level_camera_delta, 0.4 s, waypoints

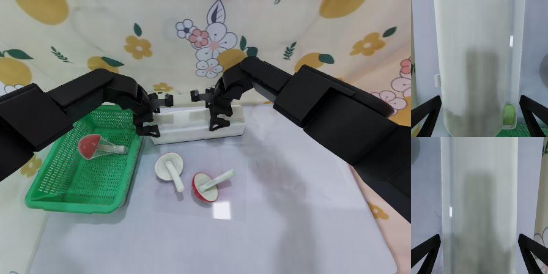R 13 531 394, -39 92 -4, -13 -1 99, 99. L -176 531 369, 27 96 4, 13 1 -99, 99. Base. Camera 610, -1 86 51, 100 1 0

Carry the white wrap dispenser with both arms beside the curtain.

R501505500500500500459 L499504500499499500459 B500500500
